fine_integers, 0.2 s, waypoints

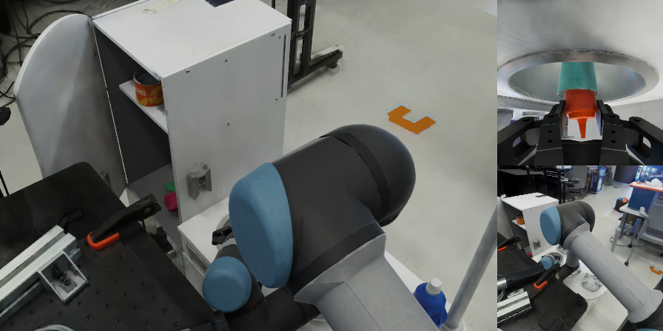R 692 -13 30, 59 -60 -54, 71 70 0, 31. Camera 118 403 914, 58 -41 -70, -58 -81 0
69219,-1268,3048,8391,20123,-4580,3140

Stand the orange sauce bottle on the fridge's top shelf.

69109,-1271,5690,8387,20206,-4573,0
